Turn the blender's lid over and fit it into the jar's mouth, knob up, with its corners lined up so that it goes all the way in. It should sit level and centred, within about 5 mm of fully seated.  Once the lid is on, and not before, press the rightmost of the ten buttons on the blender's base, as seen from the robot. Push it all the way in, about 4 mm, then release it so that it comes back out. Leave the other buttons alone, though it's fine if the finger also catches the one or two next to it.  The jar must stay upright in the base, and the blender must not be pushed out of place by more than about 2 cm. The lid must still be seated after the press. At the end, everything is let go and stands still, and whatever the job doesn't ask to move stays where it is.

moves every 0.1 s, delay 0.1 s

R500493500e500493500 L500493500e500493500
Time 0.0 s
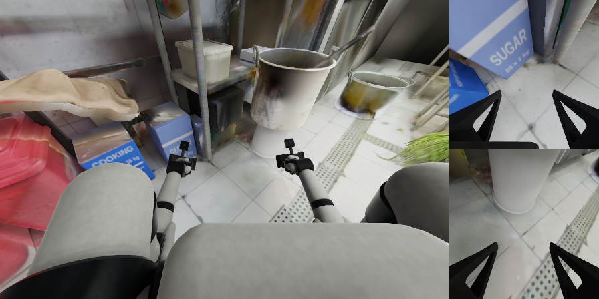C546 R589656384517565574597477499089e575604267 L444660382488568573598520497089e454605266

R499487499e501486500 L498487498e499486499
R499481499e501480500 L498482498e499481499
R501479499e501478500 L498479499e500479499
R500479500e500478500 L498478499e500478499
R500478500e500478500 L498478499e499478499
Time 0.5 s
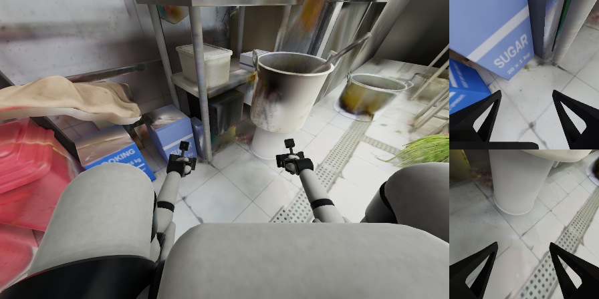C546 R589656384517565574597477499089e575604267 L444660382488568573598520497089e454605266

R501479499e501478500 L498478499e499478500
R500479499e501478499 L498479499e499478499
R500479499e501478499 L498479499e500478499
R500479499e500478500 L498479499e500478499
R501479499e500478500 L498479498e499478499
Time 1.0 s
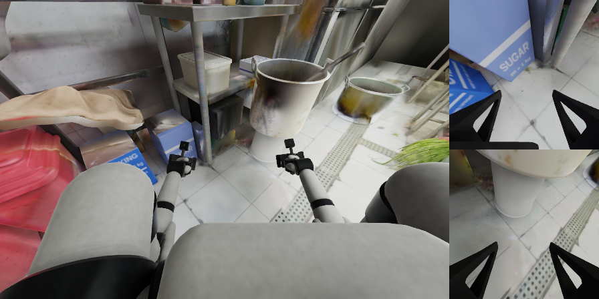C546 R589656384517565574597477499089e575604267 L444660382488568573598520497089e454605266

R501478499e501478500 L498479498e500478499
R500479500e501478500 L498479499e500478499
R500478500e501478500 L498479499e499478500
R500479499e501478500 L498479499e499478499
R500479499e501478499 L498479499e500478499
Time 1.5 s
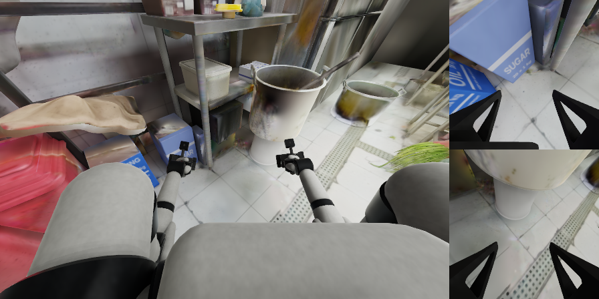C546 R589656384517565574597477499089e575604267 L444660382488568573598520497089e454605266

R501479499e500478500 L498479499e500478499
R501479499e500478500 L498479498e499478499
R500479499e501478500 L498479498e499479499
R499479500e501478500 L498479499e500479499
R500478500e501478500 L498479499e500478500
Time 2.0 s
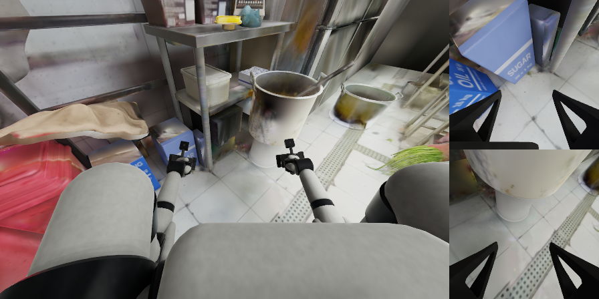C546 R589656384517565574597477499089e575604267 L444660382488568573598520497089e454605266

R501479499e500478500 L498479499e499478499
R501479499e501478499 L498478499e499478499
R500479499e501478500 L498479499e499478499
R500479499e501478500 L498479499e500478499
R500478499e500478500 L498479498e500478499
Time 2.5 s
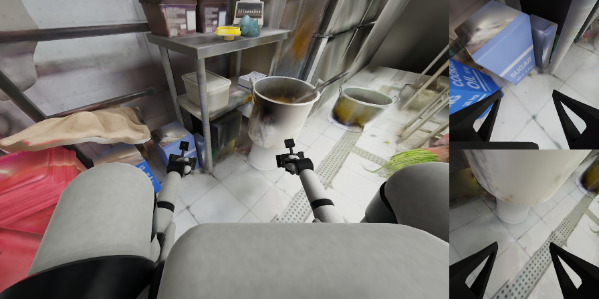C546 R589656384517565574597477499089e575604267 L444660382488568573598520497089e454605266

R500479499e500478500 L498480498e500478499
R500478500e501478500 L498479499e499478499
R500478500e501478500 L498479499e499479499
R501479499e501478500 L498479498e500479499
R501479499e500478500 L498479498e500478499
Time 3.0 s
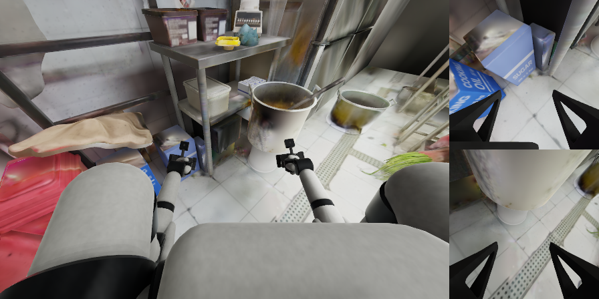C546 R589656384517565574597477499089e575604267 L444660382488568573598520497089e454605266

R500478500e500478500 L498478499e499478500
R500478500e501478500 L498478499e499478500
R500479500e501478500 L498479499e499478500
R500479499e501478499 L498479499e500478500
R501479499e501478499 L498478499e500478500
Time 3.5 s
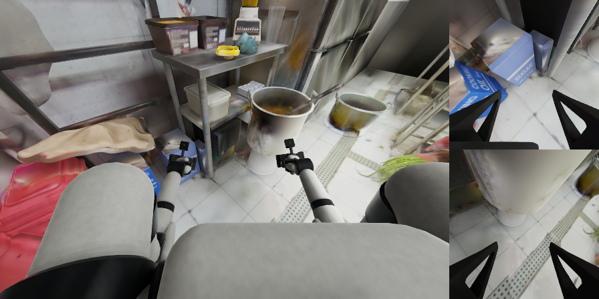C546 R589656384517565574597477499089e575604267 L444660382488568573598520497089e454605266

R501479499e501478499 L498479499e500478499
R500479499e500478499 L498478499e499478499
R500479499e500478499 L498479499e499478499
R500479499e501478500 L498479499e500478499
R500479500e501478500 L498479498e500479499
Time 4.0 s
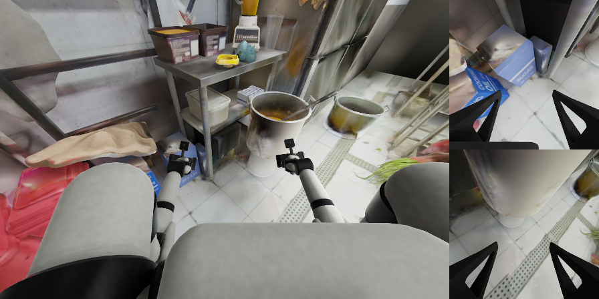C546 R589656384517565574597477499089e575604267 L444660382488568573598520497089e454605266

R501479499e501478500 L498479498e499478499
R501479499e500478499 L498479499e499478500
R500479499e500478500 L497478499e499478500
R499479499e501478500 L498478499e500478500
R500479499e501478500 L498479499e500478500
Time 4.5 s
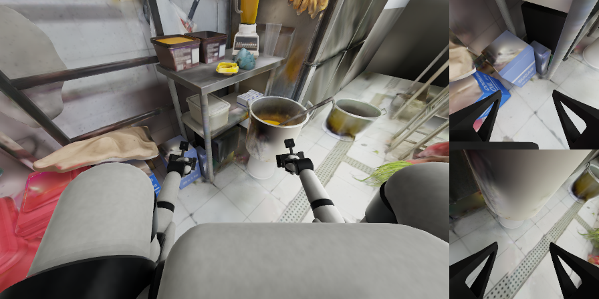C546 R589656384517565574597477499089e575604267 L444660382488568573598520497089e454605266

R501479500e501478500 L498479499e499478499
R500479500e500478500 L498479499e499479499
R501479499e501478499 L498479499e500479499
R501479499e501478499 L498479499e500478499
R500479499e501478499 L498478499e499478499
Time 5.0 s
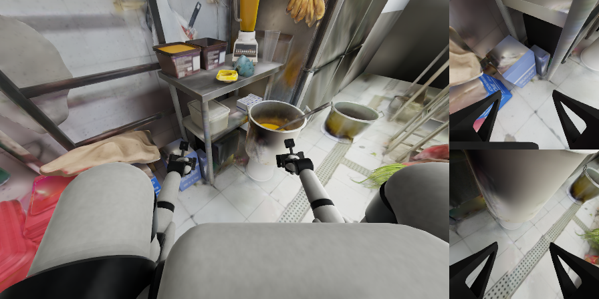C546 R589656384517565574597477499089e575604267 L444660382488568573598520497089e454605266

R500479499e500478499 L498478499e499478499
R501479499e500478500 L498479499e500478499
R501478499e501478500 L498479499e500478499
R499478500e501478500 L498479498e499478499
R500478500e501478500 L498479498e499478499
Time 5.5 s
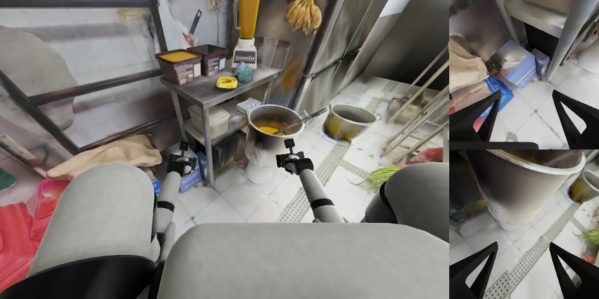C546 R589656384517565574597477499089e575604267 L444660382488568573598520497089e454605266

R501478500e501478500 L498479499e500478499
R500485499e501484499 L498484499e500484500
R500492499e501491499 L498492499e499491499
R500497499e500496500 L498497499e500496499
Re500498500 L498499499e500498499
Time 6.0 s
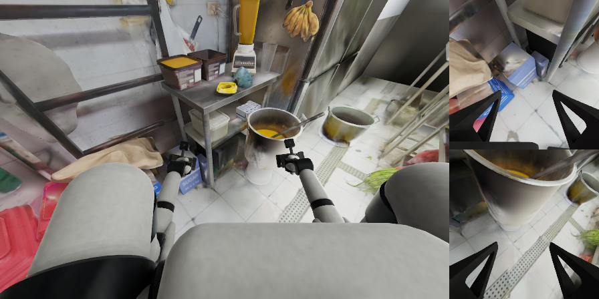C546 R589656384517565574597477499089e575604267 L444660382488568573598520497089e454605266

Re500498500 L498500498e500498499
Re500498500 L498499499e499498499
L498499499
L498499499
L498499499
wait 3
R500492500e500492500 L500492500e500492500
R500485500e500485500 L500485500e500485500
R501480500e500480500 L500480500e500480500
R500479500e500478500 L500478500e500478500
R500478500e500478500 L499478500e500478500
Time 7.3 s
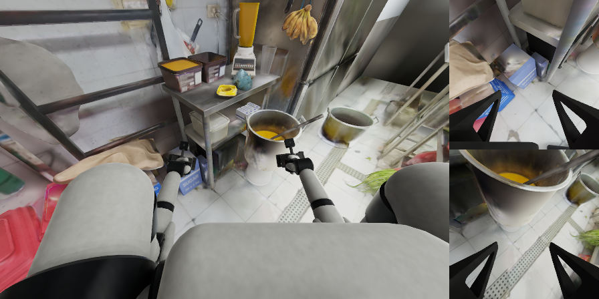C546 R589656384517565574597477499089e575604267 L444660382488568573598520497089e454605266

R500478500e500478500 L499478500e500478500
R500478500e500478500 L500478500e500478500
R500478500e500478500 L500478500e500478500
R500479500e500478500 L500478500e500478500
R500479500e500478500 L500478500e500478500
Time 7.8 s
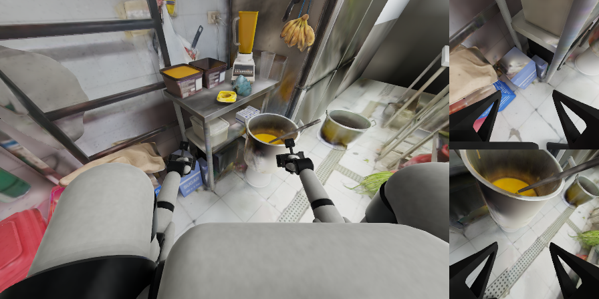C546 R589656384517565574597477499089e575604267 L444660382488568573598520497089e454605266

R500479500e500478500 L499478500e500478500
R500479500e500478500 L499478500e500478500
R501479500e500478500 L500478500e500478500
R500479500e500478500 L500478500e500478500
R500479500e500478500 L500478500e500478500
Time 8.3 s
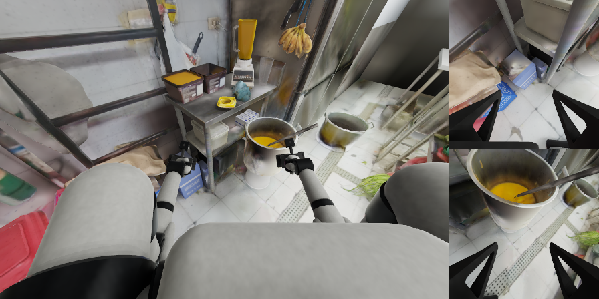C546 R589656384517565574597477499089e575604267 L444660382488568573598520497089e454605266

R500478500e500478500 L500478500e500478500
R500479499e500479500 L500479500e500478500
R500479500e500479500 L499478500e500478500
R501479500e500478500 L500478500e500478500
R500479500e500478500 L500478500e500478500
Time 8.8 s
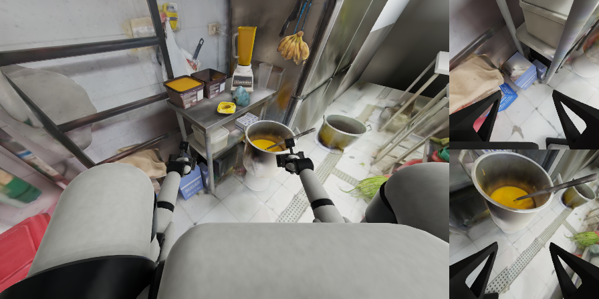C546 R589656384517565574597477499089e575604267 L444660382488568572598520497089e454605266

R500478500e500478500 L500478500e500478500
R500479499e500478500 L500479500e500478500
R500479499e500478500 L500479500e500478500
R500479500e500478500 L500479500e500478500
R500478500e500478500 L500479500e500478500
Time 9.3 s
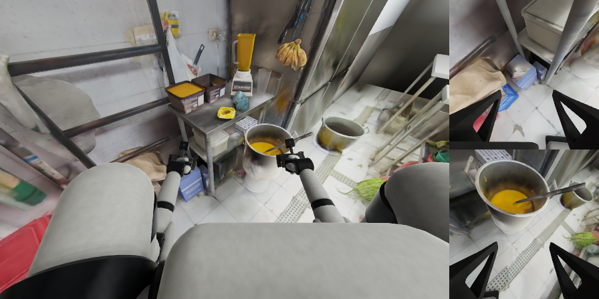C546 R589656384517565574597477499089e575604267 L444660382488568572598520498089e454605266

R500478500e500478500 L499479499e500478500
R500481500e500480500 L499481499e500480499
R500488500e500487500 L500488500e500487500
R500494500e500494500 L500494500e500494500
Re500498500 L500498500e500498500
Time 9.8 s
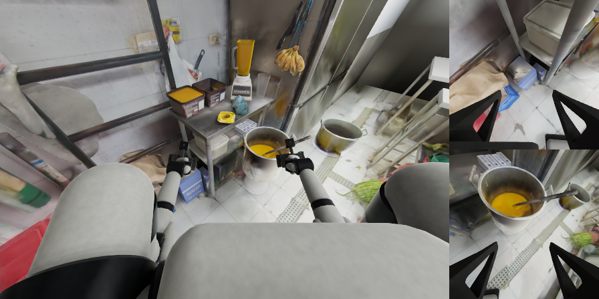C546 R589656384517565574597477499089e575604267 L444660382488568572598520498089e453605265

Re500499500 Le500499500
Re500500500 Le500499500
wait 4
R488495492499496501500 L502487498502503497500
R475491485498492501500 L503476496505505494500
R466488481497489502500 L503470495506507492500
R477498484497493502500 L500483494503504495500
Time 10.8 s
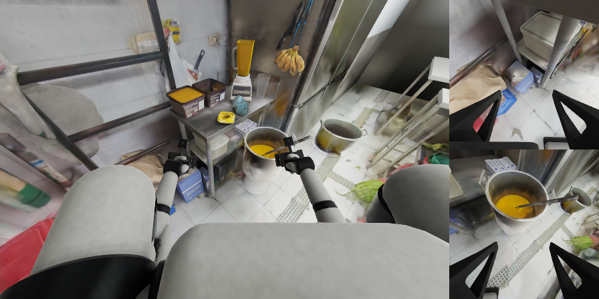C546 R583652382512565575597477505089e577605264 L445653382495564576599515494089e451605262

R480497484497494501491 L501484493502504495500
R474492483497492502491 L504479493503506492500
R465489480497489503495 L502470494505507492500
R479495486497493501500 L501481495503505495500
R479496485497493501496 L504483494503505495500
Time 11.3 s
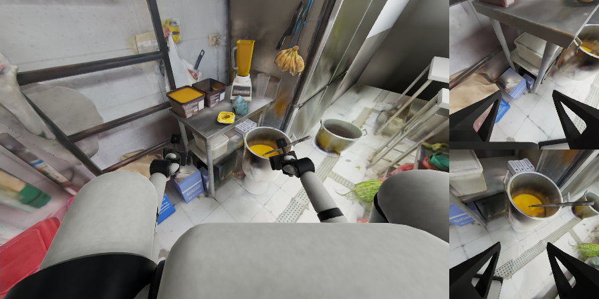C546 R571648374500568573596480519079e580605257 L445642380508559581599505486089e447606256

R473492482497491502495 L505479492504506493500
R465488480497489503500 L503471493506507492500
R478495486497493502500e502500493 L503481496504505495500
R479495485497493502495e502500494 L503482495503504495500
R474492482497492501495 L505476494504506493500
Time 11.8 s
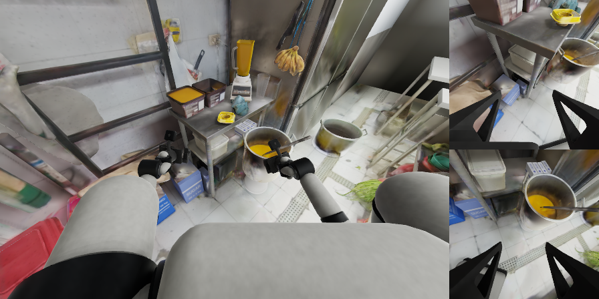C546 R560645367489572569593483532074e583604254 L447633377521552583597496478089e444605251

R466488480498490501500 L503468494506507493500
R479493486498493501500 L503480495504505495500
R480494486497493501495 L504482494504505494495
R474492482497491501495 L505477493504506493495
R465488479497489503500 L504468494506507493500
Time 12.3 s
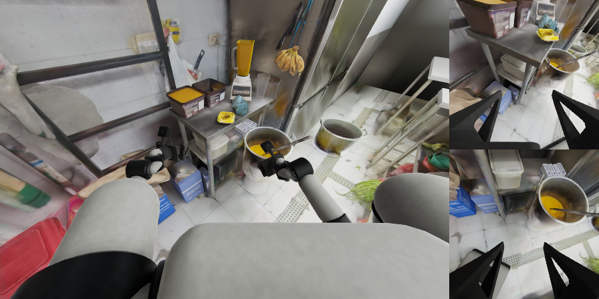C546 R547641360480574564588486544066e585604253 L448622374534543584594487469086e442605248

R479491487498493502500 L504478496504505495500
R480492488498493501495 L503479496504505495500
R473489484497491501495 L505474495505506493500
R465485480497489503500e509491509 L504469494506507492500
R479489489499493502500e509491508 L505479495504505495500
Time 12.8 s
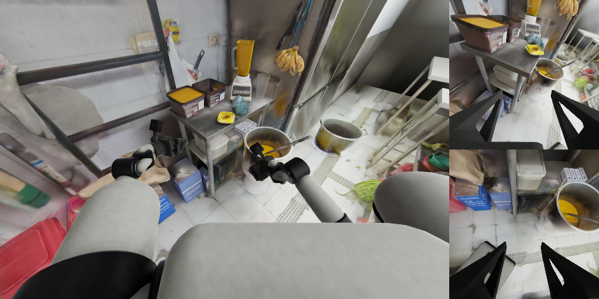C546 R533637351468576556581492558059e587602253 L449609372546531583589480459085e442605246

R483489490499494500495 L504480495504505495500
R476488485498492500495 L505474494505506493500
R467485481498490502500 L503469494506507492500
R480489490499494502500 L504478495504505494500
R480489489498494502495e505491512 L504479495504504494500
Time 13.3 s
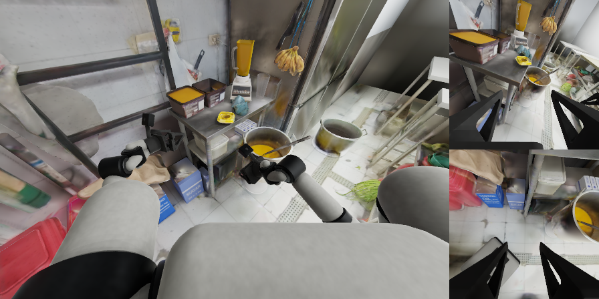C546 R521633344459577549573495569054e589599257 L450599369556520581582474449085e441604246

R473488484497491501495e504489516 L505473494505506493500
R470486482498490501500 L505468493506507492500e495496502
R484491491499494500500 L503477496504505495500e495496502
R480490489499494501495 L503479496504505495495
R474487486499492501495 L503473495505506494495
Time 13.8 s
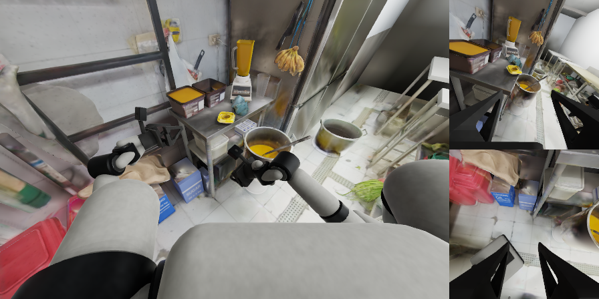C546 R510629337452578540564500577048e589596263 L452588367564508576574469441084e440604247

R467485482498490503500e497490520 L503468494506506492500
R479488490499493502500e501489518 L502479496504504494500
R482490493499494500495 L502480496504505494500
R476490488498493500495 L502474494505506493500
R468487481498490502500 L501468494506506492500
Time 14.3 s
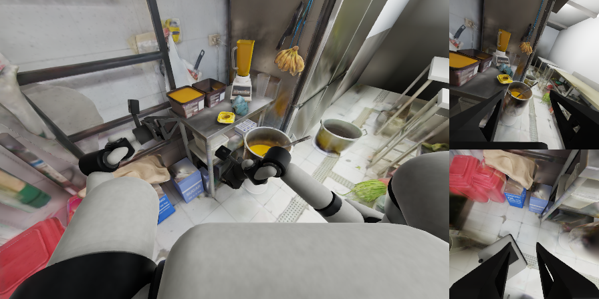C546 R498624329445578529552504585041e587594270 L454576364571495570565467432080e441604249

R479490489499493502500e495492514 L501479496504504494500
R481492489498494501495e494491516 L501480496504505494500
R476490487498493501495 L501475494505506492500e497496506
R468486481498490502500 L501469494506507492500e497496508
R478489489499493501500 L500479496504504495500
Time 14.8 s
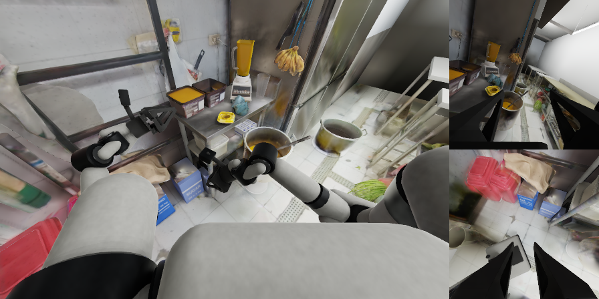C546 R485619322439577519540509591034e582592277 L455564362576480562554465423080e441603252

R479491488498493501495 L500479496504504495500
R474491484497491501495 L502475494504506493500
R469489479496490502500e482491519 L501471493505506492500
R478489487498493501500e488490516 L500477495505504494500
R484491493500495501495 L500483496504504495495
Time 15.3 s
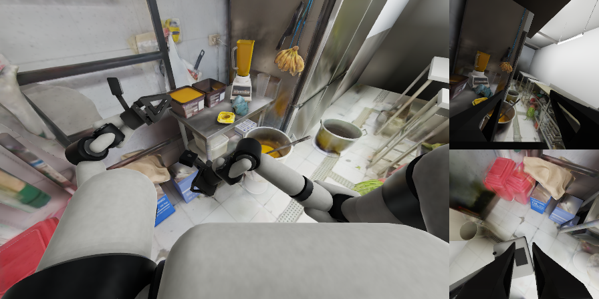C546 R472614314436576506526514595029e575590283 L457553359578468554544467417080e441602256

R484493493499495501495 L500484497503504495495
R484494490498495501500 L500484497503504495500
R486493491499496501500 L500487497503503496500
R489495491499496500500 L500490497502502497500
R492497492499496500500e496491509 L500491497501502497500
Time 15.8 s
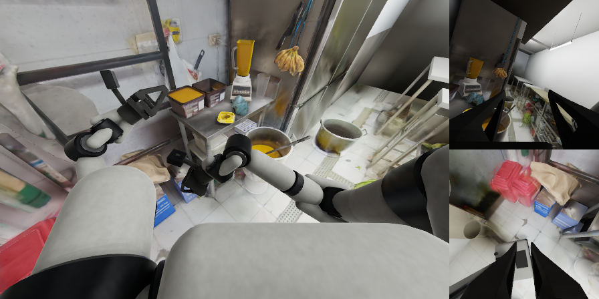C546 R465611311434575502520515597024e570589287 L457546358578461549538468413075e441602259

R493497494499497500500e498490509 L500491498501502497500
R494497497499498500500 L499492499502502498500
R494498498 L499493499
R492496496500498501500 L499493498501502498500
R494497496e498494505 L500494498
